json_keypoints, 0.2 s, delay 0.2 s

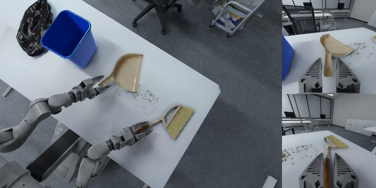R 388 -385 44, 77 -47 -44, -51 -86 3, 47. L 473 -20 52, 74 -20 -65, -26 -96 0, 67. Camera 364 -351 1104, 15 10 -98, 56 -83 0
{"right": {"points": [296.0, -328.9, 96.6, 405.0, -356.3, 42.9, 370.9, -414.0, 45.1]}, "left": {"points": [384.1, 4.0, 129.9, 461.0, -62.0, 52.3, 484.1, 22.2, 52.6]}}

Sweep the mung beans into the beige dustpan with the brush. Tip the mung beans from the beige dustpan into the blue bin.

{"right": {"points": [302.8, -327.3, 87.8, 411.4, -356.5, 33.9, 375.8, -414.4, 36.4]}, "left": {"points": [391.6, 1.2, 122.4, 468.4, -65.4, 44.8, 491.7, 19.7, 45.1]}}
